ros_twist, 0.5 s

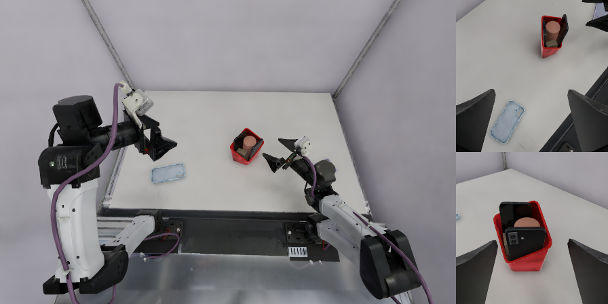R 276 -146 199, 71 70 11, 70 -71 5, 89. L 205 205 392, 63 -68 -37, -73 -68 0, 90. Camera -114 16 848, 49 2 -87, 2 -100 -1

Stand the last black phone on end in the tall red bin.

right_twist: {linear: {x: -0.008, y: -0.007, z: 0.015}, angular: {x: 0.01, y: -0.01, z: 0.00}}
right_gripper: {position: 0.090}
left_twist: {linear: {x: 0.000, y: 0.000, z: 0.000}, angular: {x: 0.00, y: 0.00, z: 0.00}}
left_gripper: {position: 0.090}
